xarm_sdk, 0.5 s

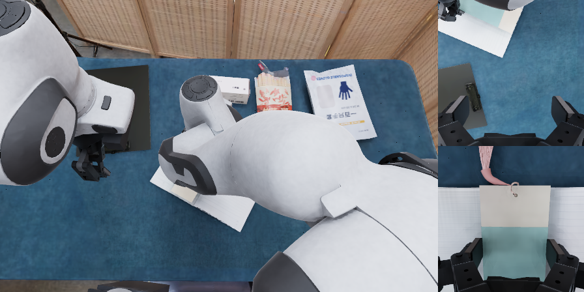R 454 85 42, -1 -2 -100, -38 -93 2, 64. L 333 251 309, -1 0 -100, -100 -3 1, 85. Camera 152 21 841, 38 4 -93, 12 -99 1
right.set_servo_cartesian([454.3, 84.9, 42.2, 178.6, 0.1, -22.2])
right.set_gripper_position(643)
left.set_servo_cartesian([333.1, 251.2, 308.6, 179.4, -0.2, -88.5])
left.set_gripper_position(849)

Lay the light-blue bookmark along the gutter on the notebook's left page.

right.set_servo_cartesian([457.1, 89.4, 22.3, 179.9, -0.1, -21.1])
right.set_gripper_position(244)
